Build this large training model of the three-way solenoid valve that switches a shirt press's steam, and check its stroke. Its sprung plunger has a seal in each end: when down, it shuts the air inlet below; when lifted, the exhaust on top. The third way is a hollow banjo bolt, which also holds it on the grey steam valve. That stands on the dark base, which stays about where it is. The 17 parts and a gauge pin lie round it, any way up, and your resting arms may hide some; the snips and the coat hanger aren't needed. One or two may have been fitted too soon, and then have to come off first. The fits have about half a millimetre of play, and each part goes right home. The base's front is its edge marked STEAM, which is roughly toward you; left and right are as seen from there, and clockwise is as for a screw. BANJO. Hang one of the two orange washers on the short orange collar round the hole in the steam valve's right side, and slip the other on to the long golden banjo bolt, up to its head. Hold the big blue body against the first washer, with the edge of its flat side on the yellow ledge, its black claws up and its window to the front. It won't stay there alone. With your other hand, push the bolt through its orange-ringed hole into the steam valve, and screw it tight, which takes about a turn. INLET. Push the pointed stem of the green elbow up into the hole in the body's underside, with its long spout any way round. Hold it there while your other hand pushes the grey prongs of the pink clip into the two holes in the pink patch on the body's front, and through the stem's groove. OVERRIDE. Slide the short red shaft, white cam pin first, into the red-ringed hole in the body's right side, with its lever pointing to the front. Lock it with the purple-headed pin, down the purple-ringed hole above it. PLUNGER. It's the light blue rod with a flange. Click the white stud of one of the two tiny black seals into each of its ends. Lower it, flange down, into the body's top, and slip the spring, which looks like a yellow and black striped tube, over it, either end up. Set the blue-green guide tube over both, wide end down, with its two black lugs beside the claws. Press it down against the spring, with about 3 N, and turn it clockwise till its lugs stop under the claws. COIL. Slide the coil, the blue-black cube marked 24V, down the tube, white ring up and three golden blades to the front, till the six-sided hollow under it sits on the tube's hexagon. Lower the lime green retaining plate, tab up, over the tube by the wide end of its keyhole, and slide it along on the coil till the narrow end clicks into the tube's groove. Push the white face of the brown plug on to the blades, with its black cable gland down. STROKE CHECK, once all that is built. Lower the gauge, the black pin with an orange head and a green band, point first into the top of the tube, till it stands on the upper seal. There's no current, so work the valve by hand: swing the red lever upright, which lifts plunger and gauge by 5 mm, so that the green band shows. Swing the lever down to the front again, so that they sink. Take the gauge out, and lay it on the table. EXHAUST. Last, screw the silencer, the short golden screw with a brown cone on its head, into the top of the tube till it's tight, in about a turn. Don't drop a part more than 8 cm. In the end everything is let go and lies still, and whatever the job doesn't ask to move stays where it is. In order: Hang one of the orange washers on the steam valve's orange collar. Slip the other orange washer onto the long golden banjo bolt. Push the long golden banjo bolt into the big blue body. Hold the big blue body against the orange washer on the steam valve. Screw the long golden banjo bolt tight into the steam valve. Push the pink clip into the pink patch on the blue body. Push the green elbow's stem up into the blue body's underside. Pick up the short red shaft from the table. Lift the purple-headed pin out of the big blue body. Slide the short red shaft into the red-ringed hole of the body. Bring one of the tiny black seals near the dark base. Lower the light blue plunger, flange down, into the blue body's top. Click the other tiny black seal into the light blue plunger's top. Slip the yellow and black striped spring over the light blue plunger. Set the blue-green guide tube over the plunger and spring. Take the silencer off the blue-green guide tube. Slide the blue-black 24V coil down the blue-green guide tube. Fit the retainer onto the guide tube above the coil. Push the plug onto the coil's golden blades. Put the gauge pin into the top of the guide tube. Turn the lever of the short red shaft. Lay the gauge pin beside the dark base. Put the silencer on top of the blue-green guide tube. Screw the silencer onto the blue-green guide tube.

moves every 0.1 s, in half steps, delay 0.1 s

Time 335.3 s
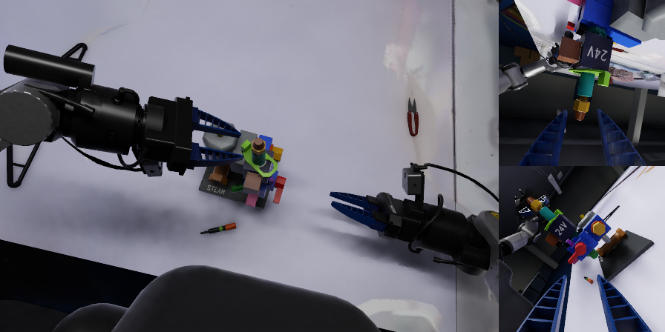C569 R541663291405495530517574565040e601628220 L498623302588547500489522597041e381598268

L508478500495496535500
L512476499494496533500
L512478499492496533500
L514478498494496533500
L514480498494496533500
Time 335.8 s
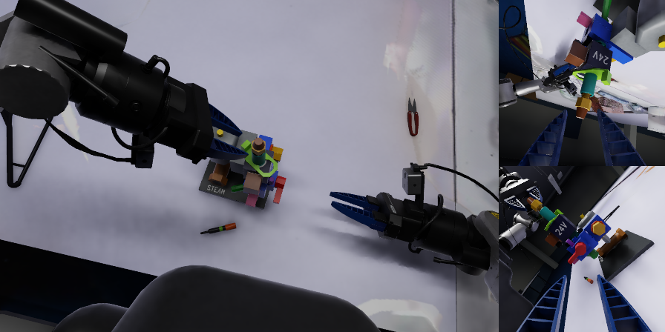C569 R541663291405495530517574565040e601628220 L499619302568573498476525594041e394587280

L514482498494494533500
L514482498496494534500
L514484498498496533500
L516486500498496533500
L515488502499494535500e594464519
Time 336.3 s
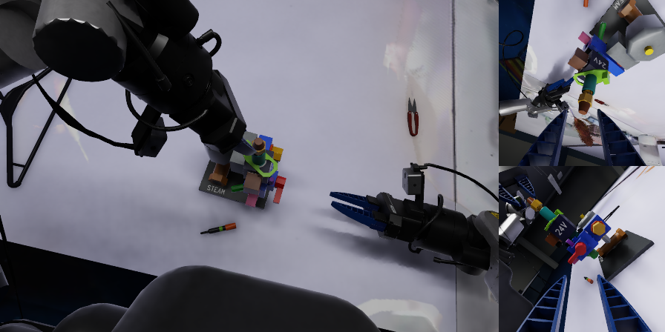C569 R541663291405495530517574565040e601628220 L502617302542591497463520591041e414578288

L513490501499494535500
L513494501501494535500
L511496503501494535500
L509502504502494531500
L507506504503494526500e563462481
